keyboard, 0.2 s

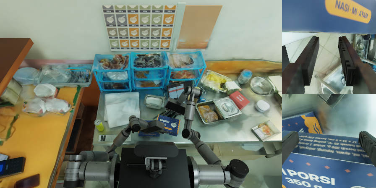R 202 1153 553, -30 94 -18, 92 23 -31, 65. L 153 1153 428, 71 70 -3, 70 -71 -6, 21. Camera 1284, -1 83 56, 100 1 0

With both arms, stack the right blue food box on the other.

R> a8 f2 e1 x1 L> a10 f2 w1 e1
